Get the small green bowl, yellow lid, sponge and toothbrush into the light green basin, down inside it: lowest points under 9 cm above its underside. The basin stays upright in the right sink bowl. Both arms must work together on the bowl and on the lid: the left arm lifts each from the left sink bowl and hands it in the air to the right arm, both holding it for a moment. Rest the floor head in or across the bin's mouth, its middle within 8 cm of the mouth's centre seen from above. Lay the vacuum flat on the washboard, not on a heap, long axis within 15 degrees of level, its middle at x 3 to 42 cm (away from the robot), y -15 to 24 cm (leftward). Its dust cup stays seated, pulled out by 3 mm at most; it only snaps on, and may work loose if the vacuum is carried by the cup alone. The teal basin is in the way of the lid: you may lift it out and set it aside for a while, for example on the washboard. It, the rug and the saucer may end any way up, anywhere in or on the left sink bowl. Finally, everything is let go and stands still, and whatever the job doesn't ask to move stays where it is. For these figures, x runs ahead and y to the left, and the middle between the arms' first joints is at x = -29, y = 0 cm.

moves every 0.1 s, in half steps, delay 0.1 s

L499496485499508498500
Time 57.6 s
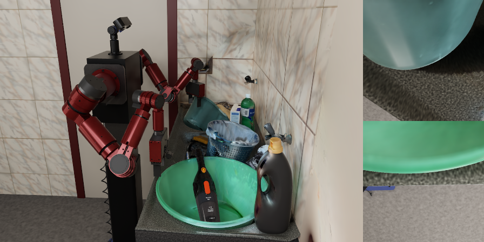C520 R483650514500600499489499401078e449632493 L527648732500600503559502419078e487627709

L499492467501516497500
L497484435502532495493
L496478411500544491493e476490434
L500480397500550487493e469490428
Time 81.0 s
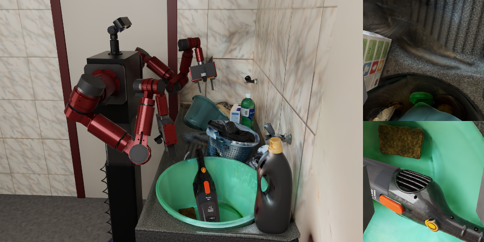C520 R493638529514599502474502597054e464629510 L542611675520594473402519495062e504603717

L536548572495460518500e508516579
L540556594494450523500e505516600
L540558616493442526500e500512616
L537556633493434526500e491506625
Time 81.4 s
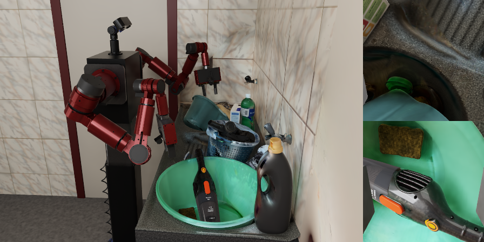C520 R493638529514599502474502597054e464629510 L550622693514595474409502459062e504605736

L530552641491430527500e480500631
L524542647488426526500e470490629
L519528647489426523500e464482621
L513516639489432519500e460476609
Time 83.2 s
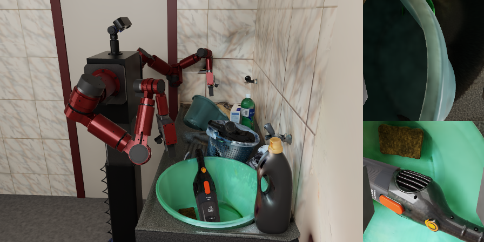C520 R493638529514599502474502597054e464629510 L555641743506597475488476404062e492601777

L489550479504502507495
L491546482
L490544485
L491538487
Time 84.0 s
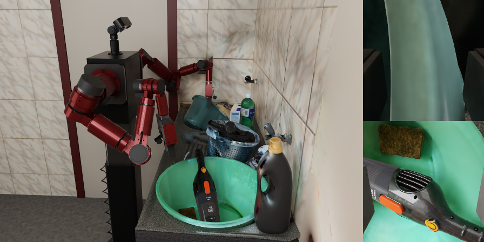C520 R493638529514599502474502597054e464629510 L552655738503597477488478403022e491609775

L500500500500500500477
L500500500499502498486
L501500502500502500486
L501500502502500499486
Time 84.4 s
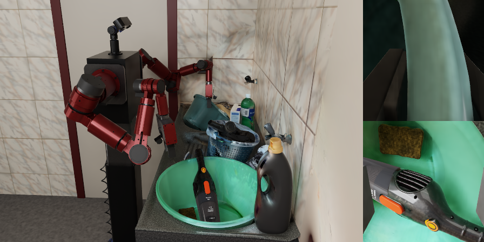C520 R493638529514599502474502597054e464629510 L552655737502597476488477403014e491609775

hold
hold
hold
hold
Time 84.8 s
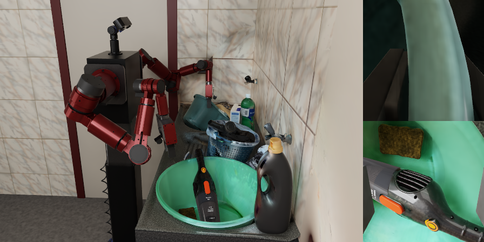C520 R493638529514599502474502597054e464629510 L552655737503597477488477403013e491609775

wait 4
L495486498497504499490
L488472495496506497490
L479452488494508496490
L471438481491512496490
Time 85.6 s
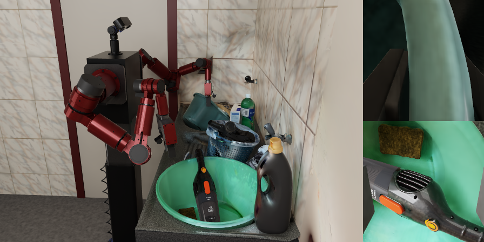C520 R493638529514599502474502597054e464629510 L549649736503596474484474405013e490608776

L470434479491512496490
L471434481491514496490
L471434481490512494490
L471432481490512494490
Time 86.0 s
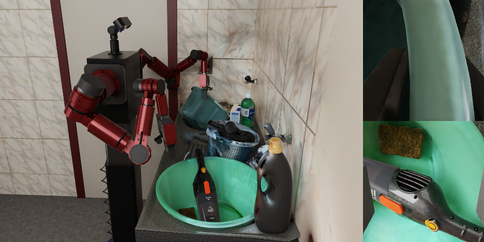C520 R493638529514599502474502597054e464629510 L542635731503594466473468409013e490604779

L470432479491512496490
L470432479491512496490
L471434481492514493490
L471434481492512493490
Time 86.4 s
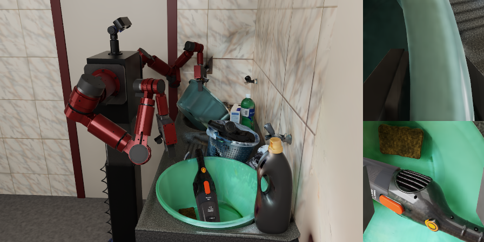C520 R493638529514599502474502597054e464629510 L535620727502592460463463415013e490600780

L477448485493508495490
L486462489494506496490
L493482495
L500496500
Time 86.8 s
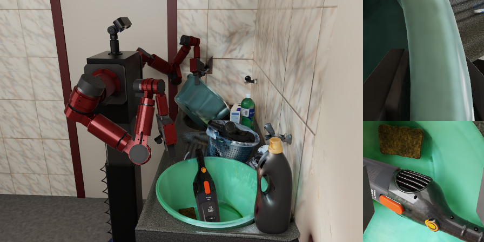C520 R493638529514599502474502597054e464629510 L531612724503590456458461418013e491597780

hold
hold
L504488504505502493490
L511476508509504487490
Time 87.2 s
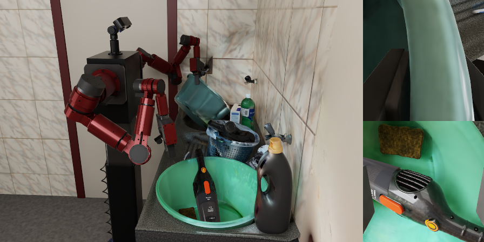C520 R493638529514599502474502597054e464629510 L531611725504590457457463418013e492595780

L518458513513510478490
L522446518518514469490
L508448516514526471490
L492454515513538478490
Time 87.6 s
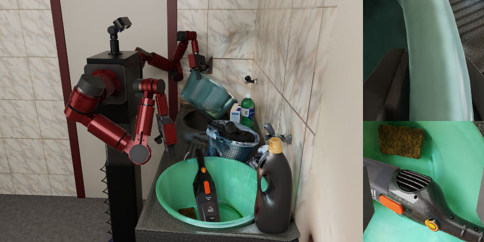C520 R493638529514599502474502597054e464629510 L534602728517592466440482422013e493589780

L484464512510542484490
L478470509507544487490
L474474506506546490490
L471478505504548491490
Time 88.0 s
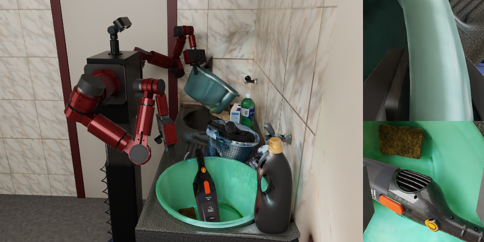C520 R493638529514599502474502597054e464629510 L529595731515593467416494447013e493584781

L471482505504546491490
L471486505504546494490
L472494503501548493490
L476502501500548491490
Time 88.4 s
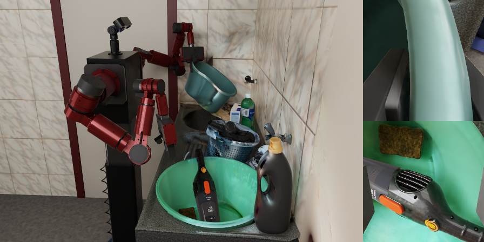C520 R493638529514599502474502597054e464629510 L523592732507593465402501481013e493584781

L479516499496546491490
L482524495491546491490
L486540494489546492490
L490552489485544492490
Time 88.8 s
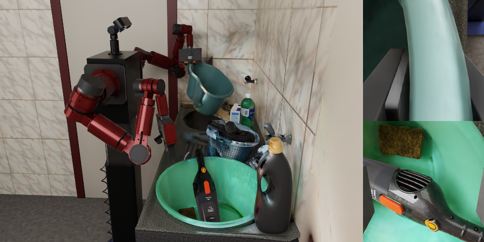C520 R493638529514599502474502597054e464629510 L519597731500591458402509518013e492591780

L496570487479542493490
L501580484476540492490e472588494
L501588479472540494490e471588486
L503592479471540496490
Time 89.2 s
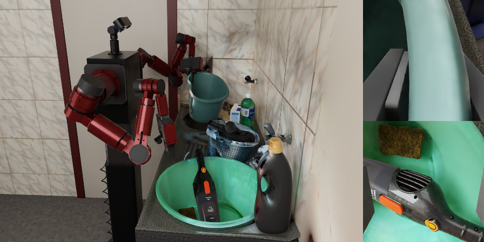C520 R493638529514599502474502597054e464629510 L519613728491582444414522546013e488607777

L500582473475538499490
L499572471477540498490
L498554470482538500490
L496540469486536503490
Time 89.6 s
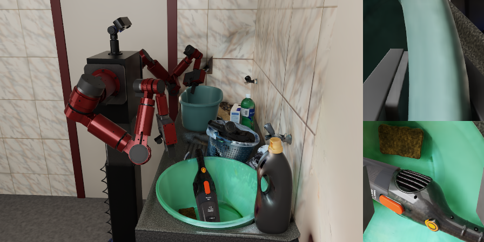C520 R493638529514599502474502597054e464629510 L519629722473572436431532565013e487618771

L493524468490538503490
L491514464495538503490
L490506462496538504490
L490500462496538504490
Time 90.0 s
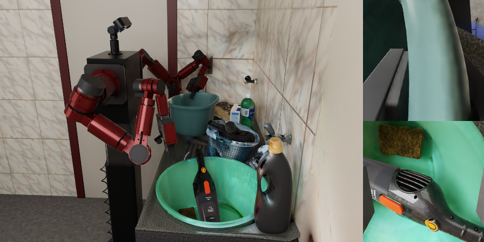C520 R493638529514599502474502597054e464629510 L517633715453567443452535580013e492617763

L492502470497530504490
L495508476499522503490
L497516486500512500490e506492499
L500522496e496500513
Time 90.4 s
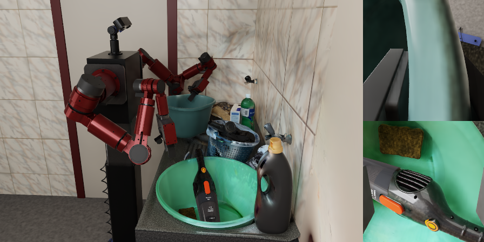C520 R493638529514599502474502597054e464629510 L516635710443566451466535587013e496615758

L500516504500500500539
L498504501500500500539
L498500501500500500527
L500500500500500500506
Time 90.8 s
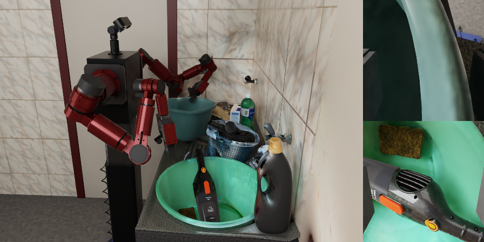C520 R493638529514599502474502597054e464629510 L516637710443566451466535587052e496614759

hold
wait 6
L501484502
L504466504
L514452515502496499500
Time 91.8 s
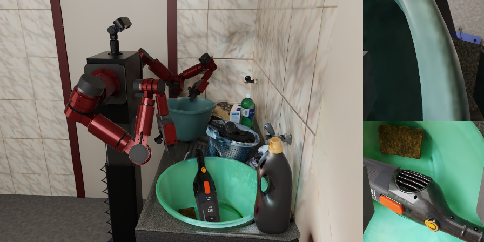C520 R493638529514599502474502597054e464629510 L516634711443566451466535587052e497612760

L521442523503492501500
L542458548509476500500
L561476573517462498500e498444550
L567504581520454499507e492454551
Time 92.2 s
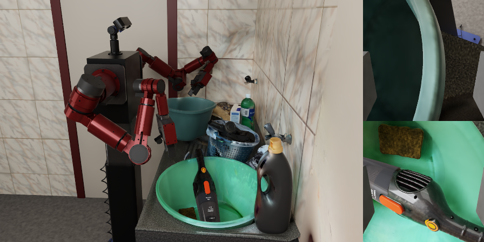C520 R493638529514599502474502597054e464629510 L524625720451569447451529582052e498604764

L571528585522450500507
L565560568523448502505
L559582551523448502500
L549598540521454503500
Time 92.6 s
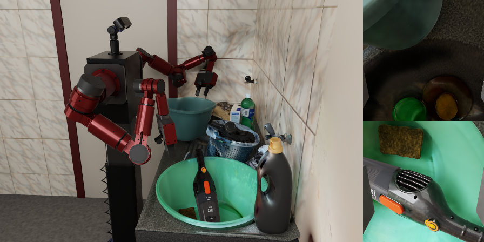C520 R493638529514599502474502597054e464629510 L540637735474579445422516560061e495602771

L545606531521456501500
L538602526519458502500
L532594524517464503500
L523568515512474501500
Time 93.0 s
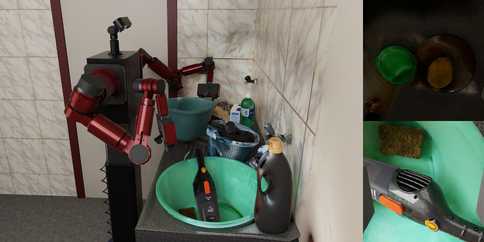C520 R493638529514599502474502597054e464629510 L550658742491587451406509534061e491609773

L513542507507484501500
L504520504503492501500
L500506500
hold
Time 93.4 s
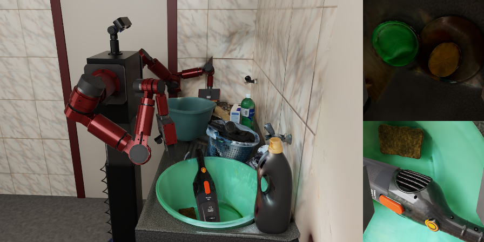C520 R493638529514599502474502597054e464629510 L552664743494588453404508527061e489613773

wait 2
L496514500497498495500
L494528501496496491500
L486560507494492483500
L482584509488490472500
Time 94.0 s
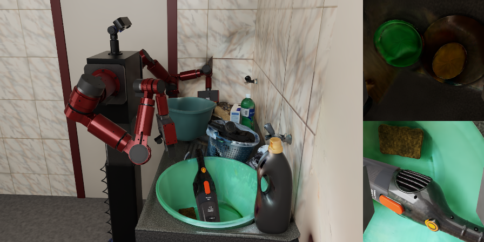C520 R493638529514599502474502597054e464629510 L552670742504586450404518523061e482620774

L479606502489490474500
L480618492492488479500
L493604477492492488500
L499594467496498496500
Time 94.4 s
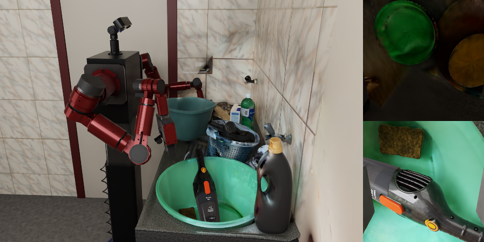C520 R493638529514599502474502597054e464629510 L550692741523581445408536514061e468634773

L506560472497500495494
L504538480497500499494
L502518490
L501502497
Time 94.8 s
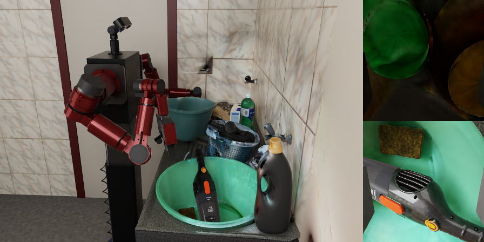C520 R493638529514599502474502597054e464629510 L551702737524579444408538514056e467638769

hold
hold
hold
hold
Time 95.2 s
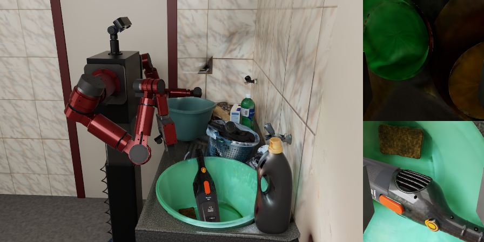C520 R493638529514599502474502597054e464629510 L551702737525579444408538514056e467638768

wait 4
L504504498504504494500
L506510499507508487500
L505518497513514480493
L508522498514520475493
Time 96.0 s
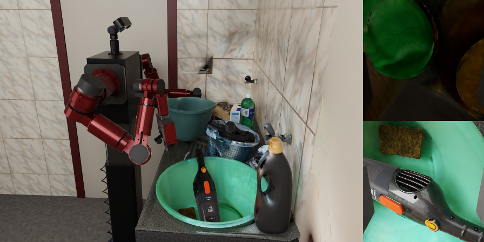C520 R493638529514599502474502597054e464629510 L553704737529580447414546522051e466639768

L505524497514520475493
L508522498516518474494
L505524497516520474493
L505524497515520477495
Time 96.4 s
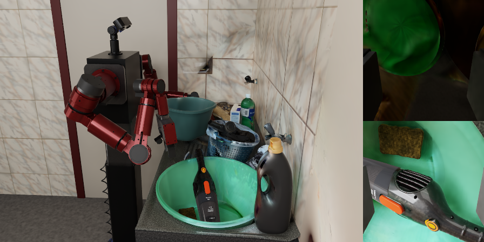C520 R493638529514599502474502597054e464629510 L555708737538579452430559541042e462642767

L507524496515520477494
L508522498516520474495
L505524497516520474493
L505524497514520475494
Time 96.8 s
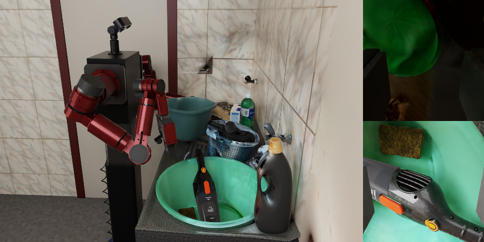C520 R493638529514599502474502597054e464629510 L558713736547576455451565559033e459643766

L511526495513516480493
L513530491512514483495
L517528485506508490500e522490505
L518530482e534484505
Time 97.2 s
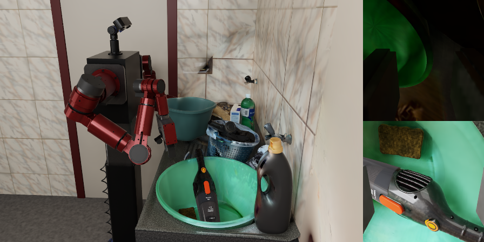C520 R493638529514599502474502597054e464629510 L561719734552573456466565567027e459644765

L515520490
L500500500
L500500500500500500500
L509488500
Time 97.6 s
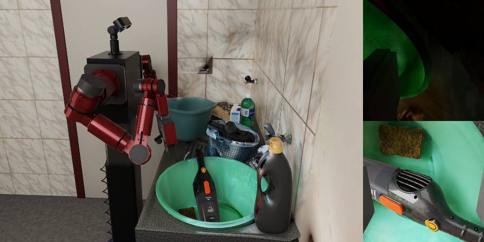C520 R493638529514599502474502597054e464629510 L562719734553573456466565568027e462643766

L504494500
hold
hold
hold
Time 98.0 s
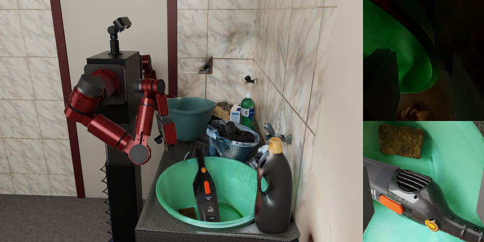C520 R493638529514599502474502597054e464629510 L563718734553572456467566568027e462643766

hold
hold
hold
L495482503
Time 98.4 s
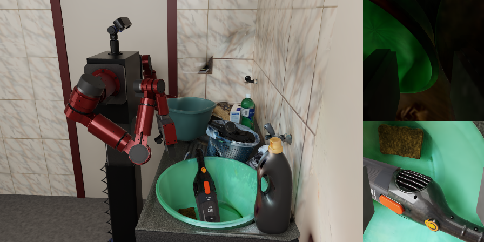C520 R493638529514599502474502597054e464629510 L563718734553572456467566568027e461643767

L490466507
L481462512495494507500
L476458510489486514500e476490532
L472464507480476523509e481492525
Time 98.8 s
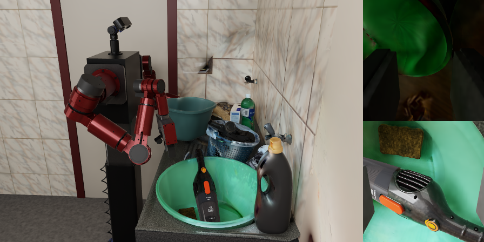C520 R493638529514599502474502597054e464629510 L560709736552573456459567562027e457642770

L465472506473470531509
L467470505470466535511
L467470505470464538509
L471472505470466535510
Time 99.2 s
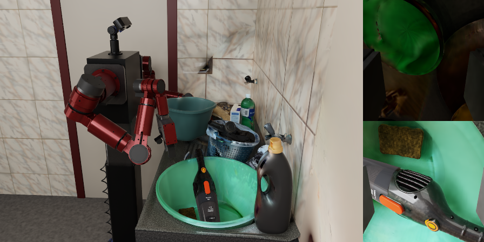C520 R493638529514599502474502597054e464629510 L552703737543576451428562532044e454641774

L471474505473468531508
L479480504481476521505
L487488502488486513500
L492496502495494507500
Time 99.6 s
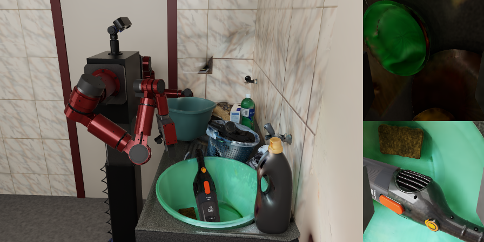C520 R493638529514599502474502597054e464629510 L547699737539575447414551508054e452641774

hold
hold
hold
L507510492498496505494
L514522484497490513494
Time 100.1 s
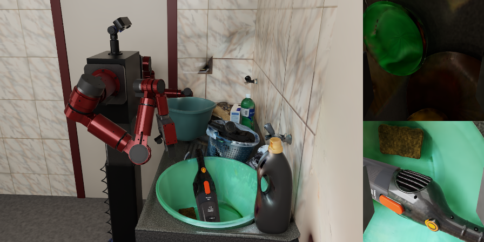C520 R493638529514599502474502597054e464629510 L547700737538576447413548506051e454641773

L524534472494484519484
L531544464492480524485
L530544462495486518489
L529540463497492508492
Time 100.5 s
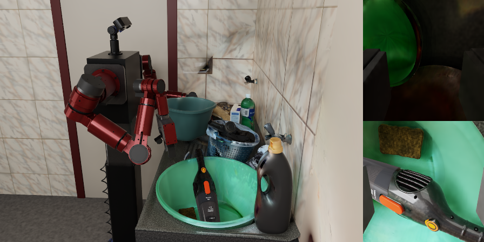C520 R493638529514599502474502597054e464629510 L552709731533579448406535494031e462642767

L519534471497496504494
L513528476
L507514487
L502502495
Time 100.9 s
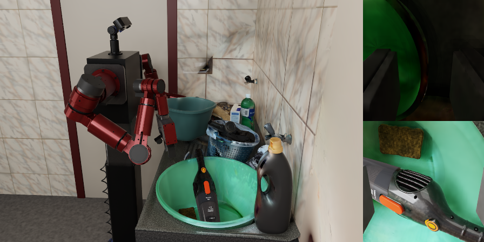C520 R493638529514599502474502597054e464629510 L556715726532579448406533491026e467642762

hold
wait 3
L503504496
L504508496
L505510493
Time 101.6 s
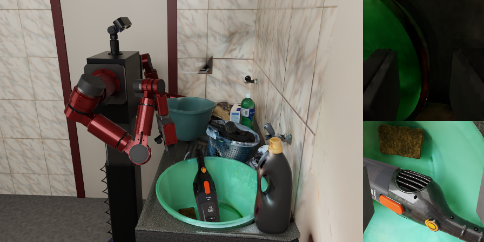C520 R493638529514599502474502597054e464629510 L556716726532579448406533492026e468642761

L505510493
L503504496501502502474
L502500499501502502474
L502498499500500500490
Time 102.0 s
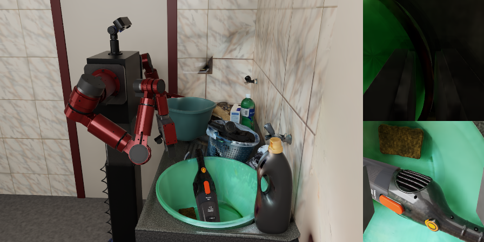C520 R493638529514599502474502597054e464629510 L557717725532580448406532492006e470641760

L500500500500500500494
L500502500500500500495
L500500500500500500495
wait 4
L495486507
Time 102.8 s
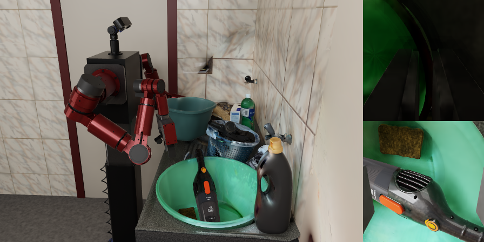C520 R493638529514599502474502597054e464629509 L557717725532579448406533492006e469641761

L489470514
Re496488470 L485442528502502499495
Re496484460 L484416535506504499496
R500500491 L493396530514510497496
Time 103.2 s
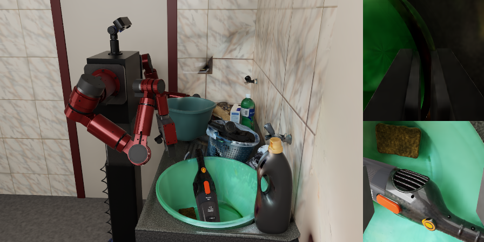C520 R493638529514599502474502597054e463628506 L554704729531580449406532494004e467639767

L501386524519516497496
R499502503e496480460 L508380521521518498496
Re492474448 L512378519523520497496
R499500494 L515378517525522496496
